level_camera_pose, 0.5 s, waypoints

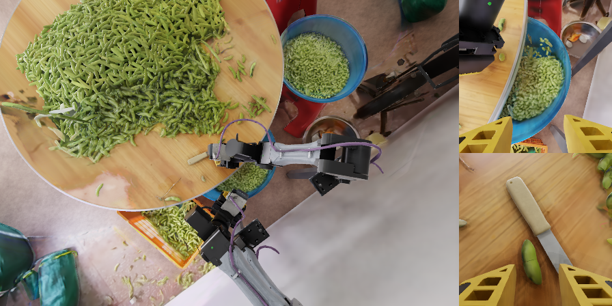R -48 931 88, -73 69 2, 3 0 100, 32. L 13 856 -68, 35 75 57, 85 0 -52, 40. Camera 958, 0 99 10, 100 0 0
R488733272427569502503500600032 L503714233535575557585500448040

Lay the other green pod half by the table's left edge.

R487737270428570503503499600032 L503714233535575557585500448039
